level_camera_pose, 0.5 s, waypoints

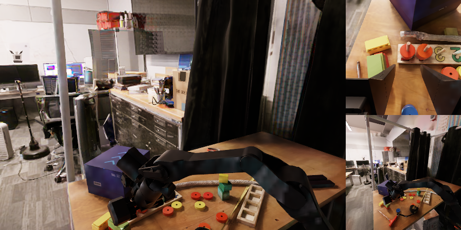R -114 443 548, -37 80 47, 80 2 60, 45. Camera 506, -1 27 96, 100 2 0
R472611387463580547580502560045

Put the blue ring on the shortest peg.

R486617369483589542593501537046
